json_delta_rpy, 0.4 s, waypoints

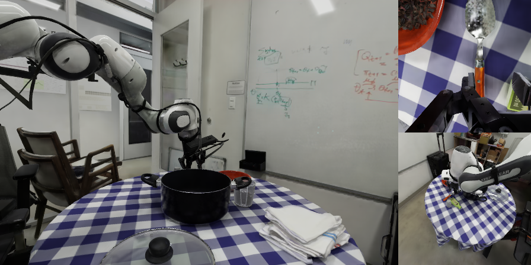R 788 222 61, 22 2 -98, -97 -6 -22, 46. Camera 360 -541 338, 50 86 -10, 87 -50 3

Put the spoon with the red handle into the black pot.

{"arm": {"position": {"x": 13.5, "y": -1.1, "z": -12.1}, "rotation": {"roll": -0.7, "pitch": -1.4, "yaw": 0.5}}}
